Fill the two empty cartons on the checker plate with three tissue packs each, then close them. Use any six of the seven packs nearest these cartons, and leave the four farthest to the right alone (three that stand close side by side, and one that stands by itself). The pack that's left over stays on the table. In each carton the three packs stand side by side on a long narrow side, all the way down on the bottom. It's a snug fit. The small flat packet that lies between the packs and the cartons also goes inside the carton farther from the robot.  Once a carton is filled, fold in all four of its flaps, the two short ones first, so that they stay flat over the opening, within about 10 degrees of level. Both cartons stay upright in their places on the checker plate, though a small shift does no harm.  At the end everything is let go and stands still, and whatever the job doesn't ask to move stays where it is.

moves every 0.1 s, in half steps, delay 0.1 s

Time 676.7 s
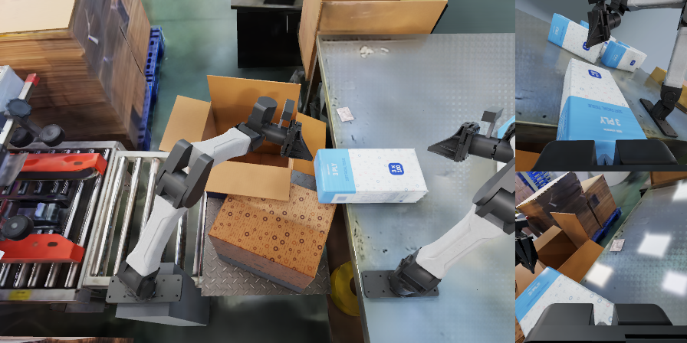C562 R627692370431541560573542554000 L542702369595515474483455412000

R497522492491500512500 L486430511516498491500
R497522492493500510500 L486430511516498491500
R496520495493500510500 L488434511516498491500
R498512497496500508500 L492452506511500494500
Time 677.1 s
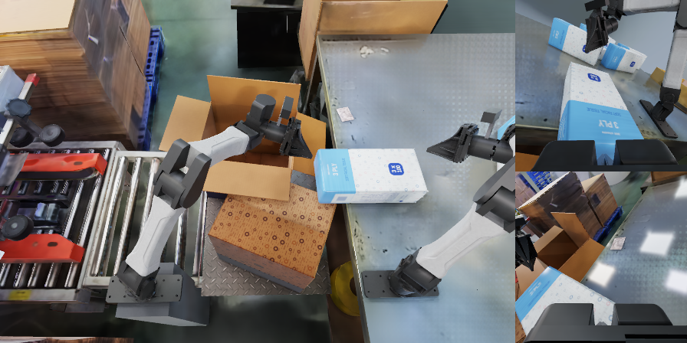C562 R627693369430540559572545553000 L541698370596514475482458411000

R498502497 L496478501505500496500
hold
L502514496
L502512496
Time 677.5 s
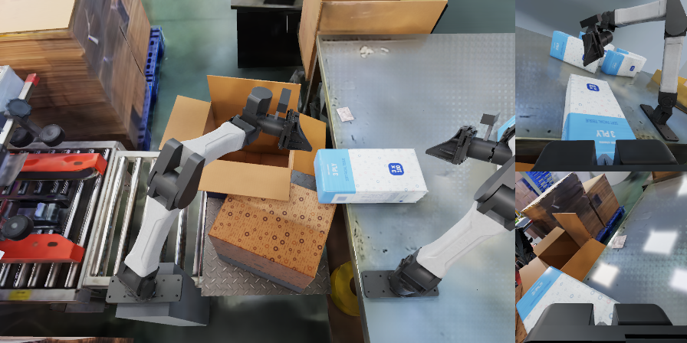C562 R627694369429539559570548553000 L540692371596512476482463409000

L503510498
L503510498
L503510498
L503510498
L503510498
L502510499
L502510499
R506516495496492491500 L503530480493504508500
R512530489488486484500 L505550464488506511500
R517546482483478478500 L505572451483506518500
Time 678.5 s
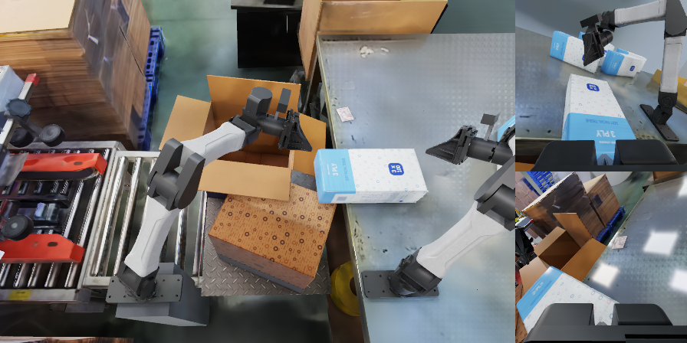C562 R627694369429539558570547554000 L540692370596512476482463409000

R515560474476474475500 L507586437479508521500
R512566466474472472500 L509566448485506516500
R512564463473472471500 L504548469490504513500
R511562464473470471500 L499534488494500509500
